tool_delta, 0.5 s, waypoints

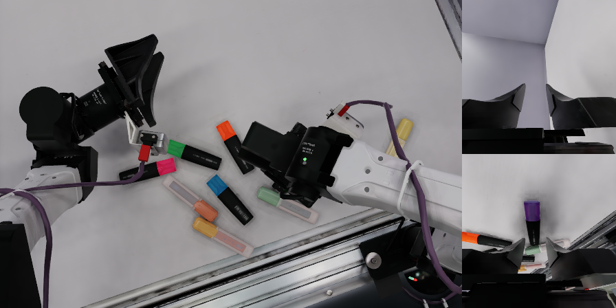R 109 708 53, 14 98 16, 77 0 -63, 50. L -121 598 243, 85 4 53, 6 98 -16, 50. Camera 734, 0 99 14, 100 0 0

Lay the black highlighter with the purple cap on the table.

R499499516501500500501 L500500500500500500501
